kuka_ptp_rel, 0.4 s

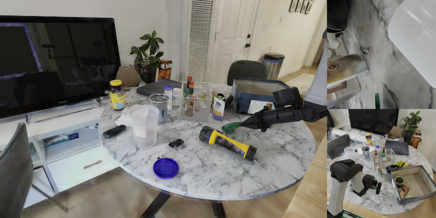R joints -13 122 29 57 -8 85, 403 -25 47, 82 -5 -57, -57 3 -82, 4. Camera 161 615 433, 68 -57 -46, -64 -76 0

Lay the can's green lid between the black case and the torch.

PTP_REL {A1 0.12, A2 1.91, A3 0.31, A4 1.57, A5 0.19, A6 0.12}
GRIP(0.0)
